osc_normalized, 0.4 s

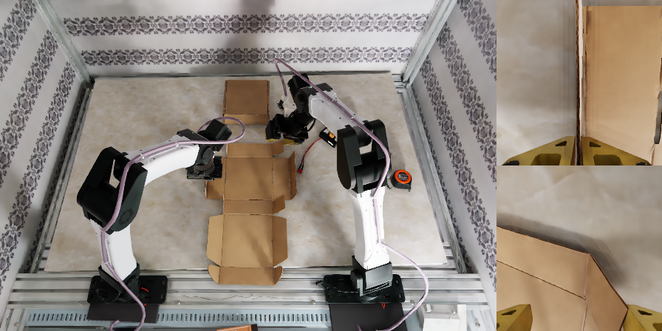R 435 -100 59, 4 44 -90, 9 -90 -44, 49. L 328 118 42, 25 6 -97, -2 -100 -6, 1. Camera -179 -23 966, 50 1 -87, 0 -100 -2

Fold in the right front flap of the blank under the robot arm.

[-0.003, 0.029, 0.019, -0.252, -0.011, -0.043, -0.07, -0.001, -0.002, 0.000, 0.000, 0.000, 0.000, 1.00]
